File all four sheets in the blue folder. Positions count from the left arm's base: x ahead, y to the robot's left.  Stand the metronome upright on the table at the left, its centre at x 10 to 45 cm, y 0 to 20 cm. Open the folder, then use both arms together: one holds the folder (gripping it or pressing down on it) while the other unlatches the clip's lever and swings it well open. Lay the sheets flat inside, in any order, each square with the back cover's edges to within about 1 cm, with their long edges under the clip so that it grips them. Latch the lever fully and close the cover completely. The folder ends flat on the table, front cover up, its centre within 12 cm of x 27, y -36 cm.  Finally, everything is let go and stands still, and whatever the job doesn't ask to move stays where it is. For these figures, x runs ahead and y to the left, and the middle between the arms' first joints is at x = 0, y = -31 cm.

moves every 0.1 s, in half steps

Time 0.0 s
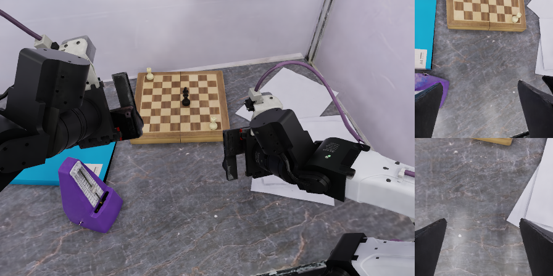C551 R520641352470557576595512528090 L463609349509556583598480503090

L488514491488486497500
L474528481479472495500
L455542473463450489500
L437546469454432485500
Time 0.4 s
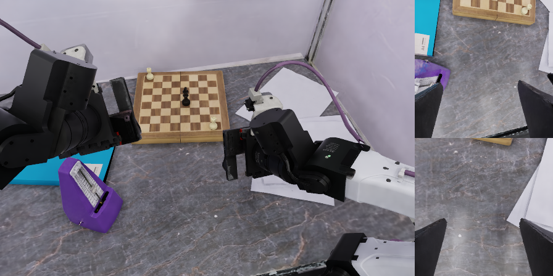C551 R520641352470557576595512528090 L461613346502565576596478515090

L429544471448418484495
L421544469446412483495
L423544468444410485494
L424544464444412485500
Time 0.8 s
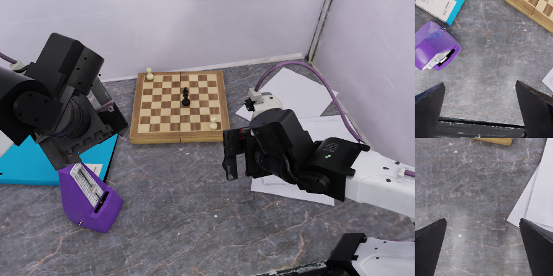C551 R520641352470557576595512528090 L451620344483582555581480555084

L426542464444412485500
L433542462442414482500
L441538472449420482495
L446536483453426481500
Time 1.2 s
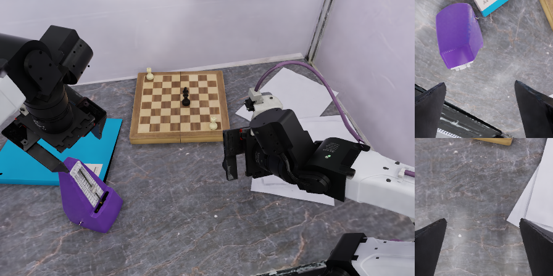C551 R520641351470557576595512528090 L440627343474593524551492586081

L456528486466444488500
L462518485475462492500
L480508479484478496500
L490498479490488498500
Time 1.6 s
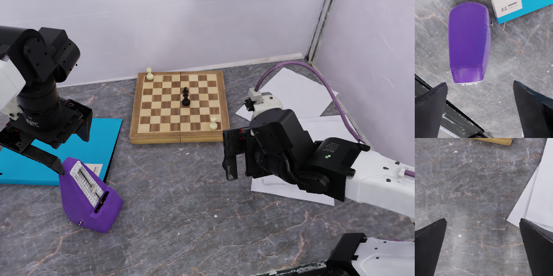C551 R520641351470557576595512528090 L435631343474596510534499594079

L494496482492492498500
L495496486494494499500
L495496486494496499500
L495496486494496501500
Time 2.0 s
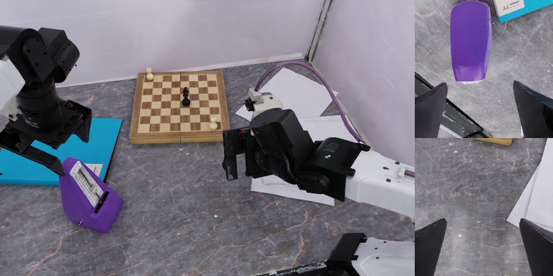C551 R520641351470557576595512528090 L435630342475596509533500594079

L494496488494496501500
L496498491
L497502495
L499504498
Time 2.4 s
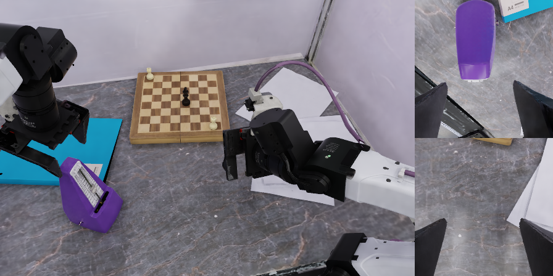C551 R520641351470557576595512528090 L435630340475597507531502595079

hold
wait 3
L502514511506496499500
L506530520511492498500
L507560516509488498500
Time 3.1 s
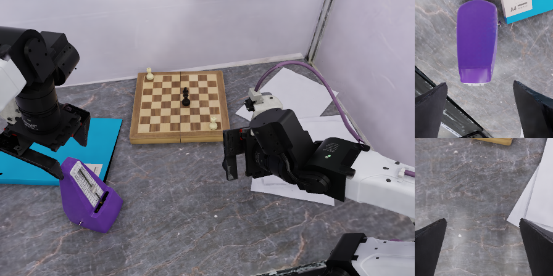C551 R520641351470557576595512528090 L435633340474597504529503595079

L508580508509486498500
L506572499506488499500
L506552493508492500500
L507520497511496498500
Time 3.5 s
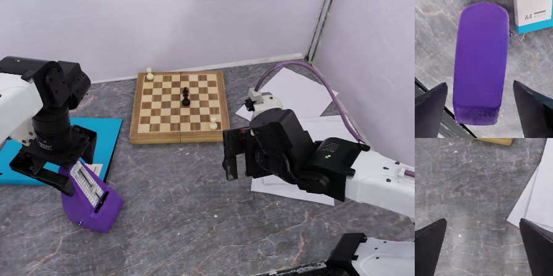C551 R520641351470557576595512528090 L434646338473596499524508597079

L505502497511500498500
L504490501511500498460
L504488499508502500460
L505490497508502500460
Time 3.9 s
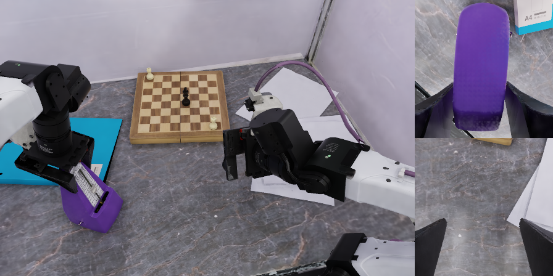C551 R520641351470557576595512528090 L434647338474596500523507597055

L502490499506502499460
L502490499506502499460
L502490499506502499460
L503492497506502499490
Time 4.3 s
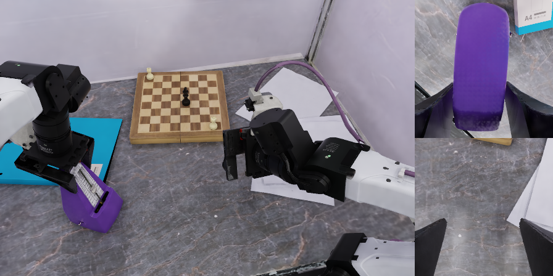C551 R520641351470557576595512528090 L434647338474597500523506597056

L502492499506502499490
L502492500
L503492503
L501494504
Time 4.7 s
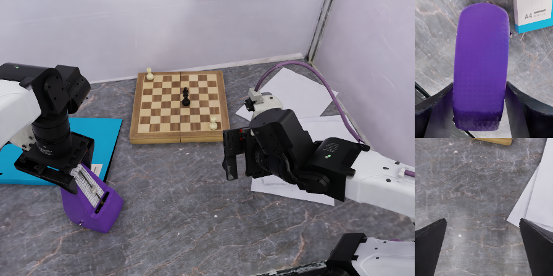C551 R520641351470557576595512528090 L435647338474597501524505597056

L500494502
L500494502
L500494502
L500496502
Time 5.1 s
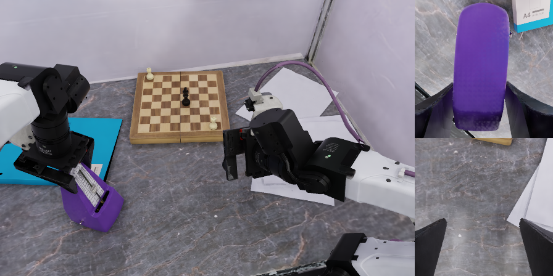C551 R520641351470557576595512528090 L435646338474597502524504597056

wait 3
L497480493496502501490
L496462483491502502490
L484442480493510503490
L474436478496516501490
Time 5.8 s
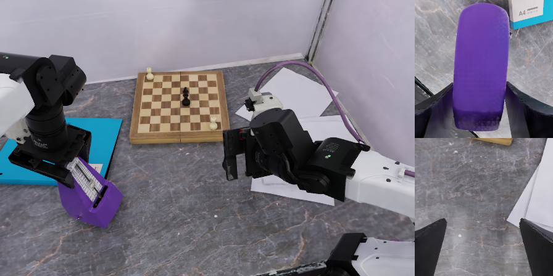C551 R520641351470557576595512528090 L435640338474597504525503597056

L438456450496528501490
L402470428498538501490
L372484398496538501490
L363496384493540503490
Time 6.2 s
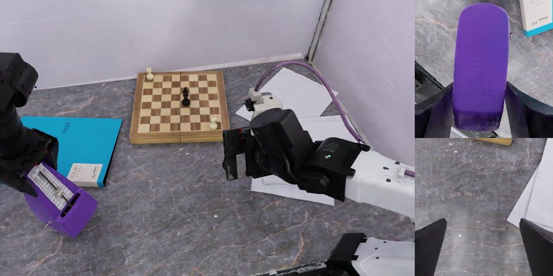C551 R520641351470557576595512528090 L420634327474596508534501594056

L368506387492542500490
L375516395492544498490
L374518405496544499490
L373520409498544500490
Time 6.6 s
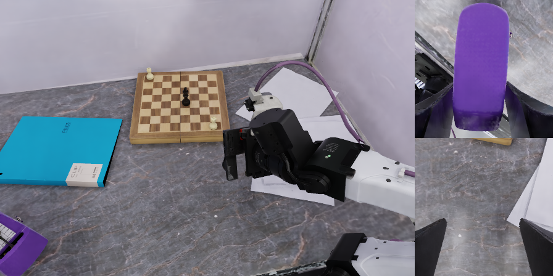C551 R520641351470557576595512528090 L399634307475596508542504591056

L370518414502538500490
L365518419504532501490
L387532441503522503490
L406544462505514503490
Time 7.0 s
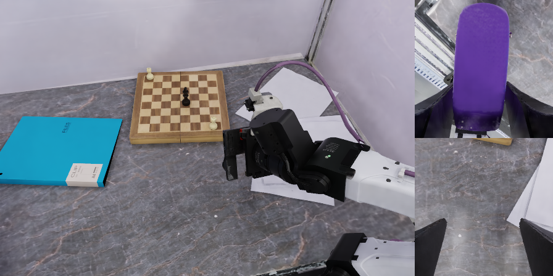C551 R520641351470557576595512528090 L380634290473596507543505590056

L444564493504512499490
L469572511505508495490
L484566517503506495490
L492556515504504493490
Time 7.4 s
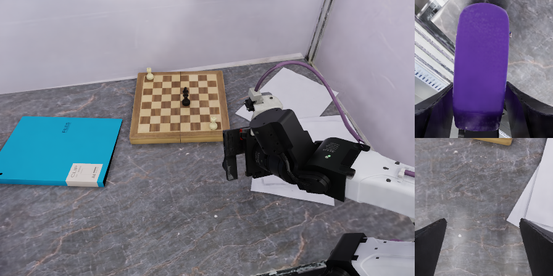C551 R520641351470557576595512528090 L378643288475597507545506589056

L491536514505504495490
L488524516505504497490
L486516515506504499490
L486516515504504499490
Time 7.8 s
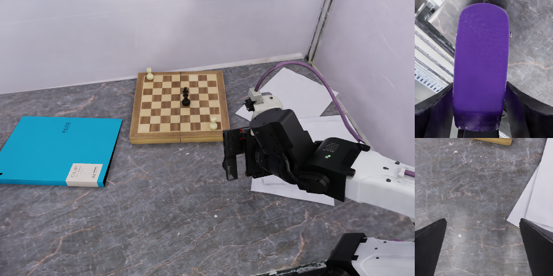C551 R520641351470557576595512528090 L378645288475597507545505589056

L489516514505504497490
L489516514505502497490
L491516512
L492512508
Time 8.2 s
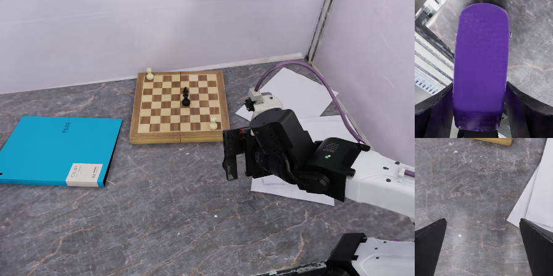C551 R520641351470557576595512528090 L377646290476597509547504588056

L495508503
hold
hold
hold
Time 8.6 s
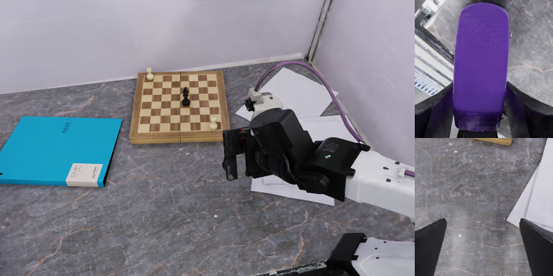C551 R520641351470557576595512528090 L377646290477597509546503589056

hold
L500500502500500500533
L500500502500500500533
L500500502500500500531
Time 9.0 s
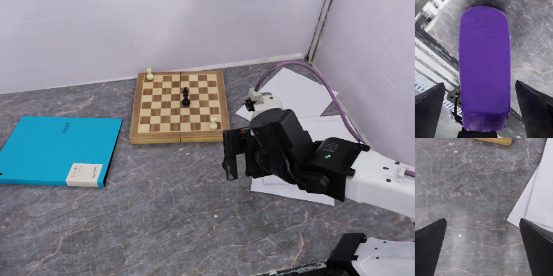C551 R520641351470557576595512528090 L376646291475596510546502589086

L505502497
L507502496
L510502494
L510502494
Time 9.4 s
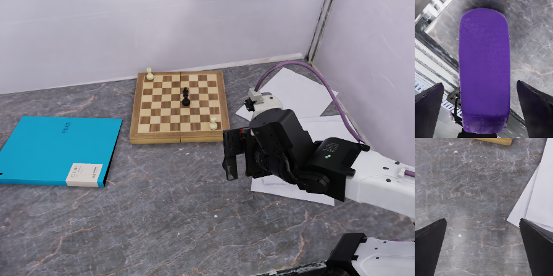C551 R520641351470557576595512528090 L376646291475596510546502589088

L512502493497500495500
L514502491495500495500
L522486487494500490500
L526470484493500488500
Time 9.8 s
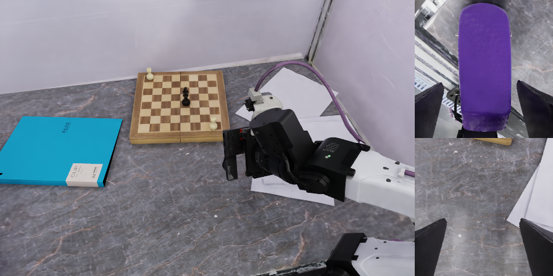C551 R520641351470557576595512528090 L378646290478597509547503588088

L520430492496500493500
L510398502
L497402540508508508500
L494424570515518514500
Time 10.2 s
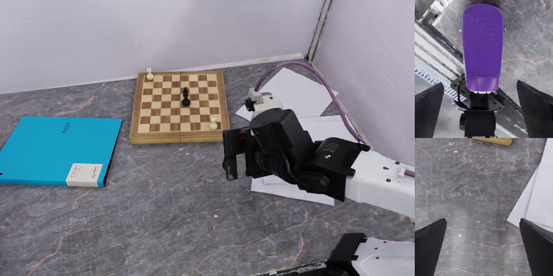C551 R520641351470557576595512528090 L376632293475596512549502587088

L508472617521534515500
L512498651527544517500
L515512674530550519500
L514522684534552520500
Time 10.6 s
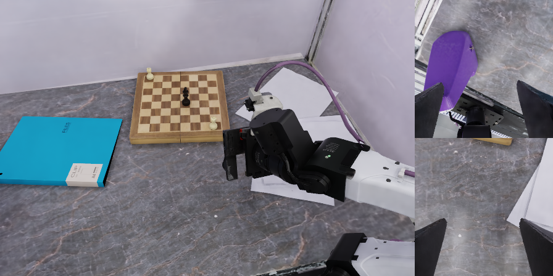C551 R520641351470557576595512528090 L380632314474593527570499571088

L519528683535552518500
L518526685535554518500
L520522687537558519500
L521520690536562521500
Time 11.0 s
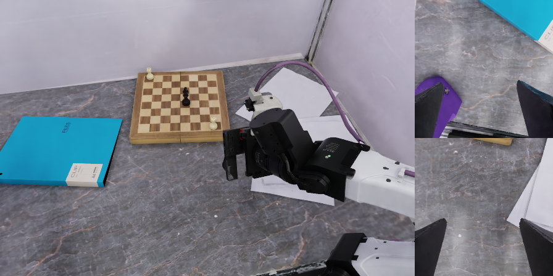C551 R520641351470557576595512528090 L385638339479587544587496549088

L526522689538566523500
L530520688540570524500
L529518683542570524500
L527518681542570522500
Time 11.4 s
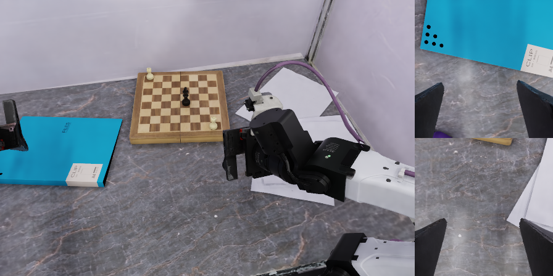C551 R520641351470557576595512528090 L391647363491581557598498518088

L524518678535552516500
L524518676528534511500
L527522675521518507500
L530530669516508504500
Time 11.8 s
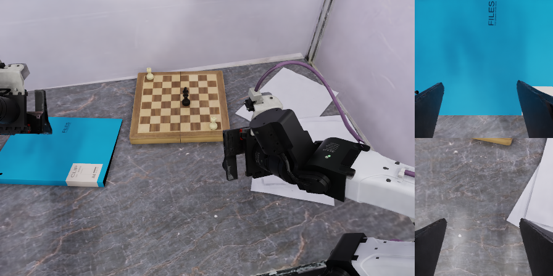C551 R520641351470557576595512528090 L395656387499577563600501500088

L530542661512502503500
L528552654508498502500
L524554645508494502500
L523554639506494501500
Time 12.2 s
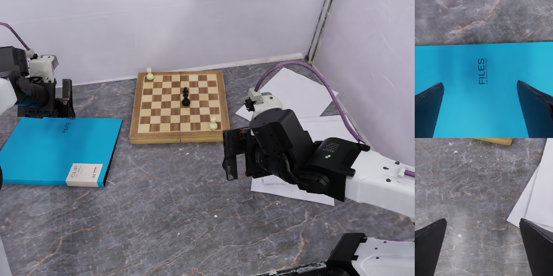C551 R520641351470557576595512528090 L400668410501576565600502496088

L518536609508494502500
L513518585508496502500
L508500545506496501500
L502482527506494501500
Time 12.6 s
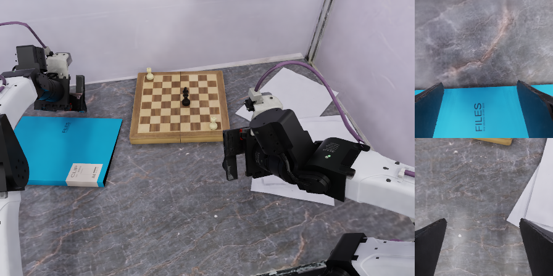C551 R520641351470557576595512528090 L402674422501575566600502495088

L501478513506494501500
L502480509504494501500
L502480511506494501500
L504480511506494501500
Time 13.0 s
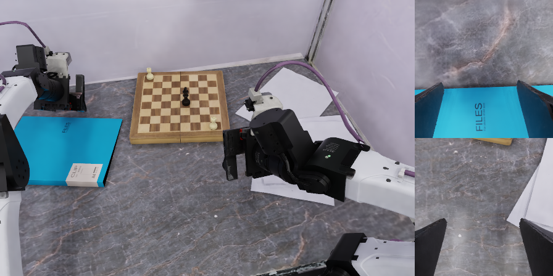C551 R520641351470557576595512528090 L401674422500575566600502496088

L504480511506496501500
L504480511506498499500
L502480509
L499486506
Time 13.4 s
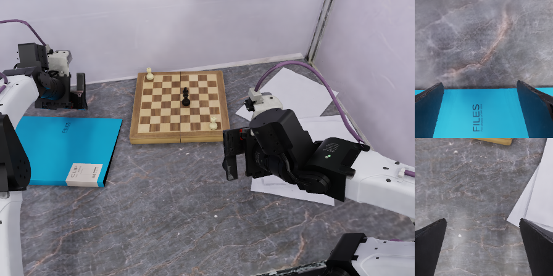C551 R520641351470557576595512528090 L402673423500575566600502498088

L497490505
L497490505
L497490503
L497490503
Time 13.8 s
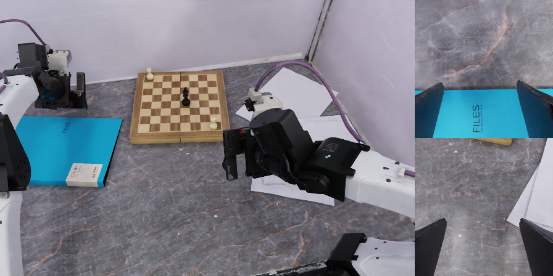C551 R520641351470557576595512528090 L402673423500574567600502498088

L500492502
L500492500
L502494500
L500494500
L502494499
L500494498
L502496499
L500496498
L502496499
L502496499
L502496499
L500496498
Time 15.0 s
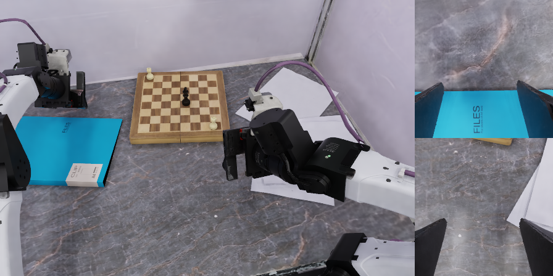C551 R520641351470557576595512528090 L402672424499574568600503498088

hold
hold
L502504499
L502504500
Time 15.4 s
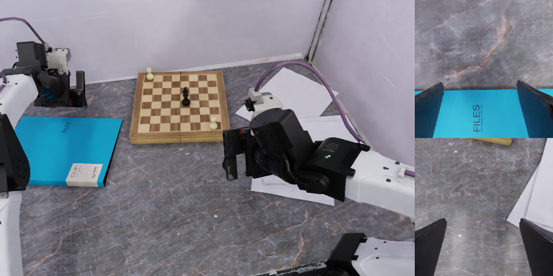C551 R520641351470557576595512528090 L402671424500574568600502498088

L502504500
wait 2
L500518500
L500534498
L500552498
L499562496498502501500
L500550502
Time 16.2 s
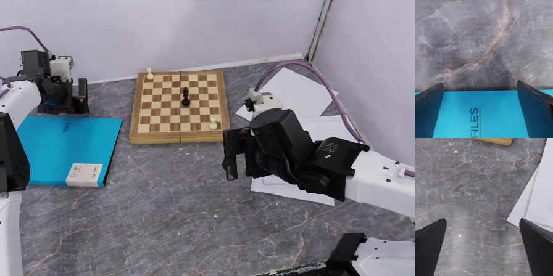C551 R520641351470557576595512528090 L403678422500575567600502498088

L498544508
R483506494492496506500 L499538506
R468512488485494511500 L500536502
R441520480473488520488 L500536484
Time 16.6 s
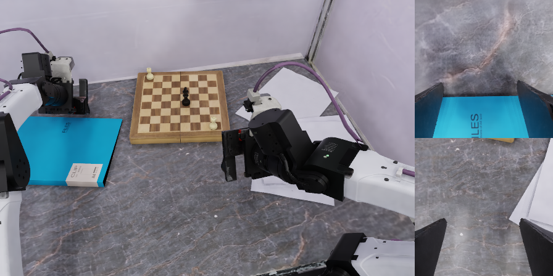C551 R519642351469559574595514529089 L402678424500573569600503498088

R418524475465482529488 L499536469
R402516471461480536483 L500532449
R388504472461480544491 L499524436494502499500
R383492475460480548486 L496524429492500498500
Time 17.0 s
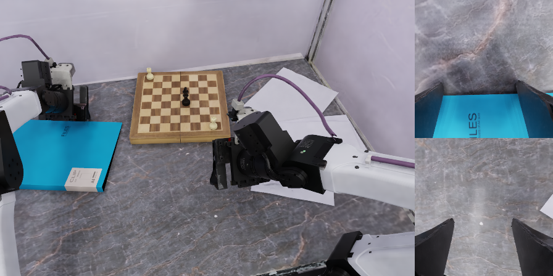C551 R509650346458570557591529531070 L404680418501572569600503496087

R378488476460480550491 L492524428492500500500
R379488474460480550486 L488524429494498501500
R378488476460480550491 L486524427494498501500
R380486476460480550486 L486524427494498501500
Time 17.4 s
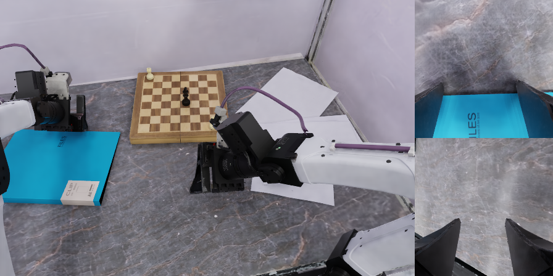C551 R496655342443573538582549528055 L404680408501572569600503496087

R378482476461480552491 L486524427494500501500
R376480475461478552486 L486524429
R377476473461478552491 L486526427494500501500
R377474473461478554486 L486524427494500501500
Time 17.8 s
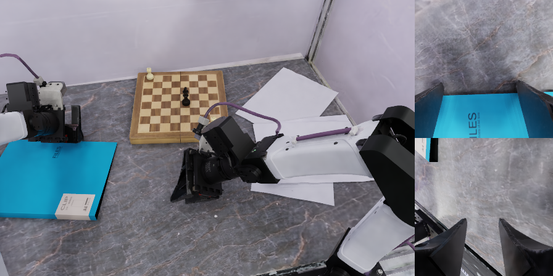C551 R484660339430569519571567520039 L403680398501572569600502496087

R377474471461476554491 L488524427494500501500
R380474468461474554486 L489524432494500501500
R382472468461474554491 L490524438494500501500
R384472469468476548491 L491512459494500501500
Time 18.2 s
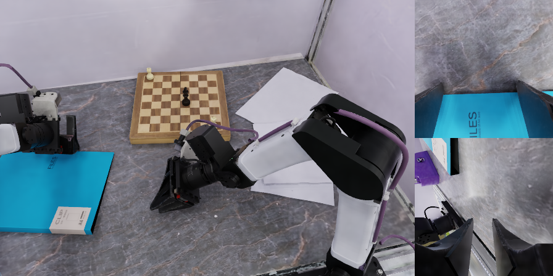C551 R471665336419558500558581508024 L402679390501572570600502496087

R384474469473480543500 L493502478492500500500
R407468474486484536500 L494500490492500500500
R410476479494488527500 L495480495492500500500
R413488484497492520500 L494456499494500501500
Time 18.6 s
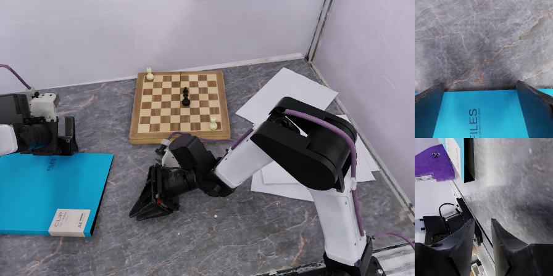C551 R459667333413549492549587502022 L402678388501573569600502496087

R405498486500492516500 L493436503
R423502486501494513500 L493442503
R443502491502498511500 L494446499
R457494498502500509500 L496462491492500500500
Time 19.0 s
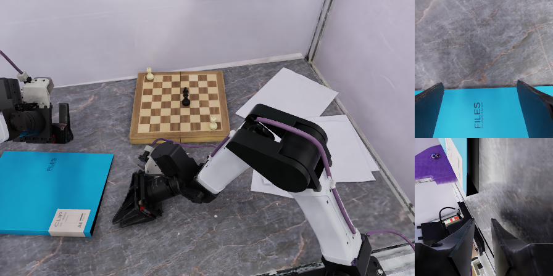C551 R450670331412547489547588502022 L402667390501571570600503496087

R458488505504500511500 L498468489490500500500
R461488501504498509500 L498468491492500500500
R466490498502498509500 L497470493494500501500
R470490497502498509500 L497476493494500501500
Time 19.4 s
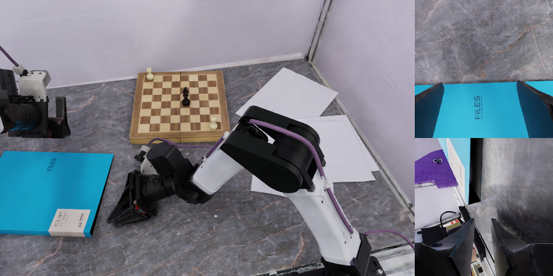C551 R447671332412546490546589502022 L402662390501572569600502496087

R474488496502498509500 L497482495494500501500
R478486497503498507500 L497484495494500501500
R478484497504498507500 L497484495
R480482497504496509500 L497482497
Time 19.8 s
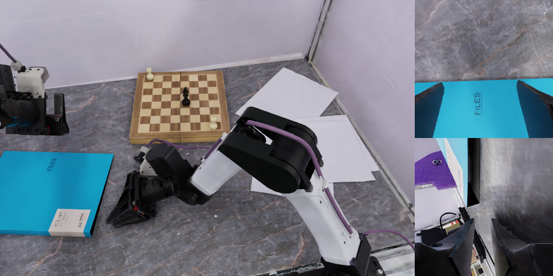C551 R446671332412546490546589502022 L402660389501573568600502496087

R480482497502496509500 L497482497
R482484498503496507500 L496486499
R491492496 L497492497
R497498495 L496498499
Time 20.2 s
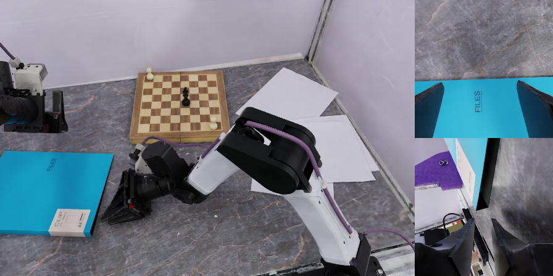C551 R444669332410543490543590504022 L402658389501573568600502496087

R501502496 L496498499
R503502497 L496498499
L496498501
L496498501
